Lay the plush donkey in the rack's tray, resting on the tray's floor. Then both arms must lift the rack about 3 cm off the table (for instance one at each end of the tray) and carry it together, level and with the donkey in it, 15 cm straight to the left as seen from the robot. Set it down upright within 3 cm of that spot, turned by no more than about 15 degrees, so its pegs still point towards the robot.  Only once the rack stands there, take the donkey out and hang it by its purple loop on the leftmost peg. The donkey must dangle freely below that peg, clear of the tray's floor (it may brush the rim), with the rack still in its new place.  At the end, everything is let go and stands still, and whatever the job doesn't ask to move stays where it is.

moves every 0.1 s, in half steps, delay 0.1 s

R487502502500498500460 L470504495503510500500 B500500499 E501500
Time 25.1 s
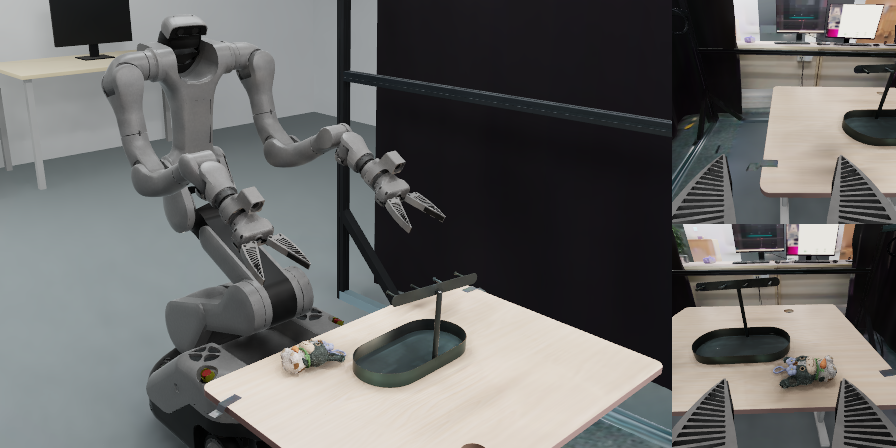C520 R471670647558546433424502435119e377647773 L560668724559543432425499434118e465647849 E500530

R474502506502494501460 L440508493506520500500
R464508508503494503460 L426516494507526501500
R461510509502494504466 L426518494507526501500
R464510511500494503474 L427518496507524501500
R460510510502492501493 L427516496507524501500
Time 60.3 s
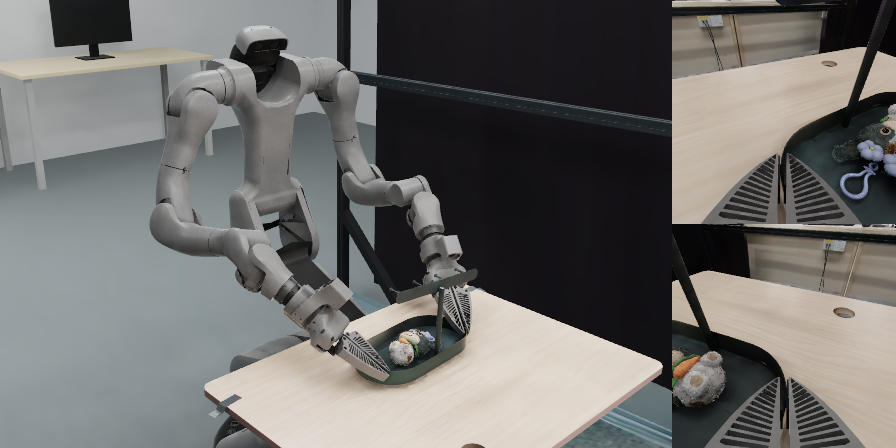C520 R524698585576558470463500407005e411652679 L571698631521558421404499473005e528651776 E500530

R501466496 L500466494
R501484496 L498484496
R500494497 L498494496
R500494497 L498494496
R500494497 L498494496
R500494497 L498494496
R501494498 L497496497
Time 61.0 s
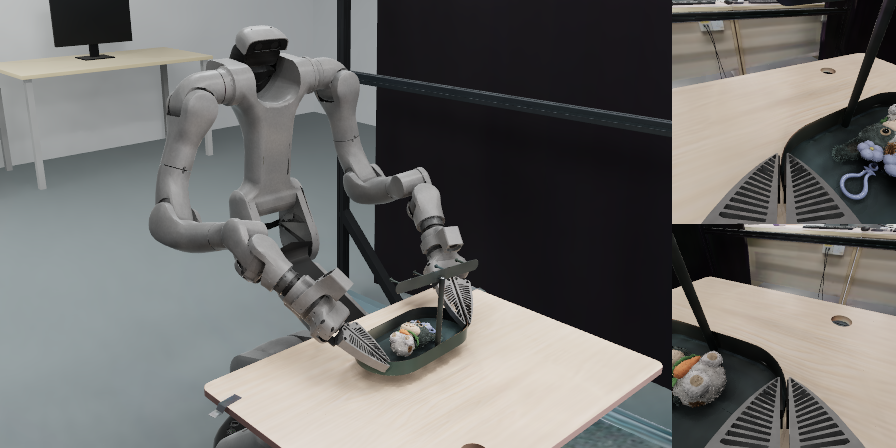C520 R524693585576558470464500407005e411652678 L572694630521558421404500474005e528650775 E500530

R501496498
hold
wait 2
R523500519 L520500520
R544500540 L543500539
R538500535 L537504534
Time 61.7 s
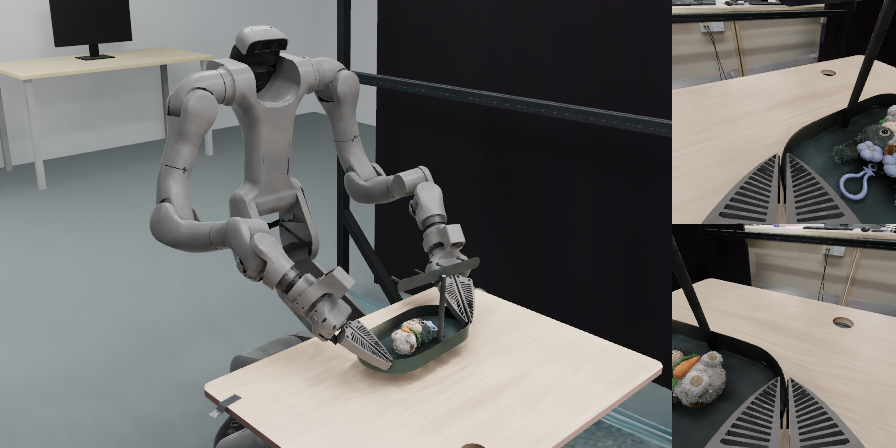C520 R527693587576558470463500407005e412652678 L574693632521558421404499474005e529650776 E500530

R540500534 L537504534
R550500543 L547502543
R555498550 L553502548
R555500550 L553504548
R556500551 L554504551
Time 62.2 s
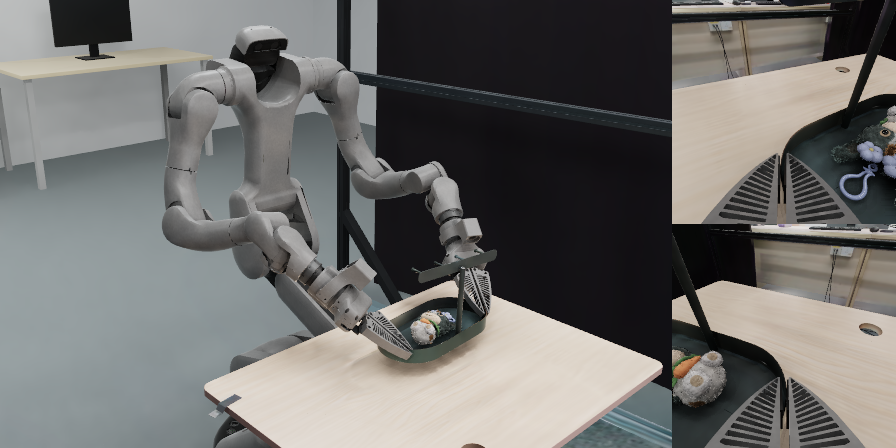C520 R538692597576557470463500407005e418654683 L585693642521558421404499474005e534647784 E500530

R555500550 L552504550
R552502544 L549506544
R544504538 L541508538
R535504533 L534508531
R522516521 L520518520
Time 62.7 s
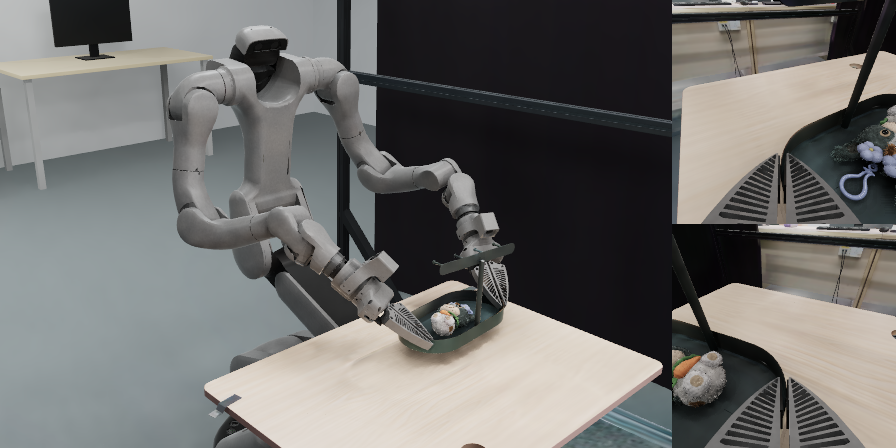C520 R549693607576557470463500407005e424654688 L597693653521557421404499474005e537644791 E500530

R512524510 L509526511
R508524506 L505528507
R503514505 L502518504
R502514504 L499516504
R502514501 L500518503
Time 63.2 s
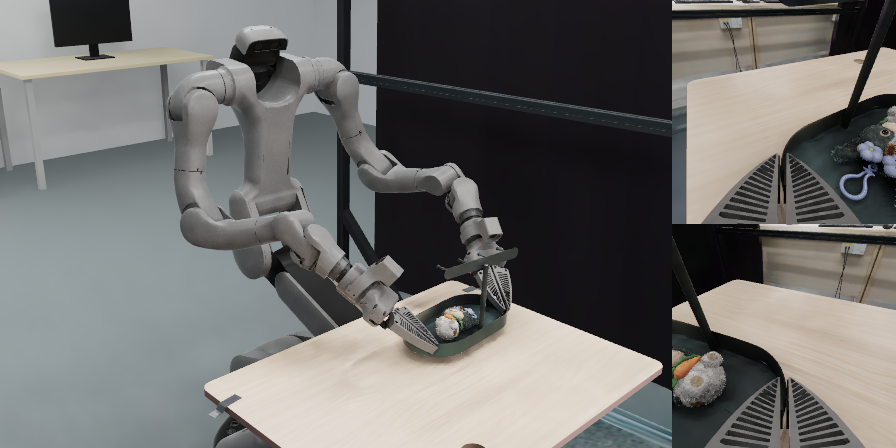C520 R552697609576558471463501407005e426654690 L599697655521557421404499474005e537644793 E500530

R500516503 L500520503
R500516503 L499518502
R502516501 L500518503
R502516501 L500518503
R502510501 L500514503
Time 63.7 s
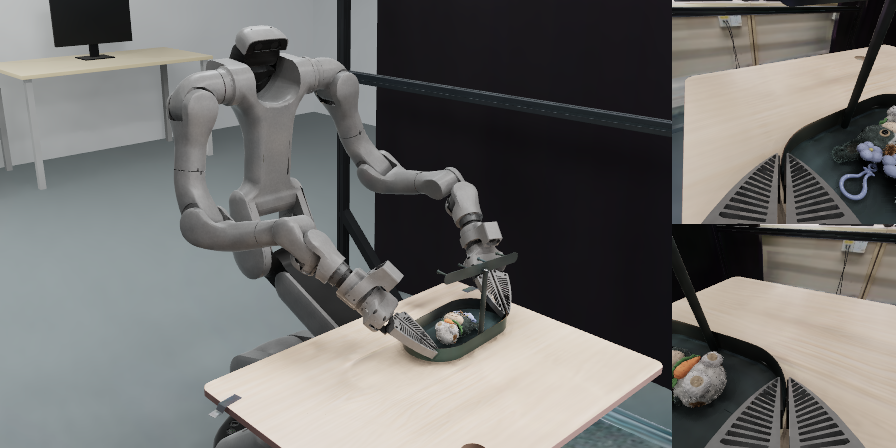C520 R552700609576558471464501407005e425654691 L599700655521557421404499474005e537644793 E500530

R500506503 L499508502
L499506502
L500506503
L500506503
L500506503
L499506502
L499504502
